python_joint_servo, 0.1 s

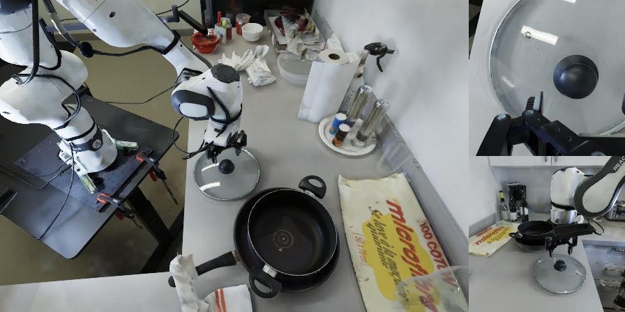R joints 3 13 15 -135 -7 145 63, 478 164 94, -3 -1 -100, 62 78 -3, 81. Camera 733 -277 778, -27 54 -80, 90 44 -1
arm.servo_j([0.056, 0.219, 0.264, -2.357, -0.130, 2.536, 1.098])
arm.gripper.move(0.081)

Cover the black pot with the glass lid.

arm.servo_j([0.062, 0.227, 0.263, -2.376, -0.138, 2.590, 1.128])
arm.gripper.move(0.082)
